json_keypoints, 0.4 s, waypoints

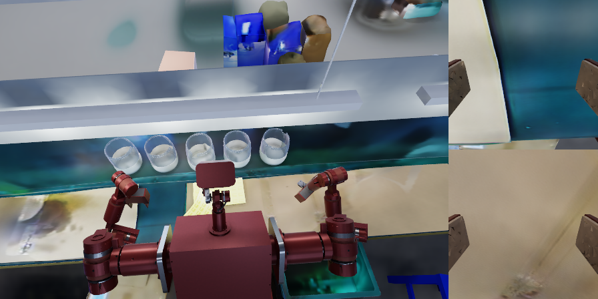R 338 -427 104, 25 -1 -97, 59 -79 16, 74. L 329 409 106, -1 1 -100, -4 -100 0, 74. Camera -180 -13 1280, 57 -2 -82, -6 -100 -2
{"right": {"points": [307.4, -426.2, 220.5, 309.8, -390.0, 96.8, 365.5, -464.1, 111.9]}, "left": {"points": [330.6, 408.5, 225.8, 326.8, 362.2, 105.6, 330.8, 456.1, 106.0]}}

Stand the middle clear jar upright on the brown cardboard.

{"right": {"points": [307.4, -426.2, 220.3, 309.8, -390.1, 96.6, 365.5, -464.2, 111.8]}, "left": {"points": [407.6, 319.9, 260.6, 434.5, 271.8, 144.1, 442.4, 365.4, 145.2]}}
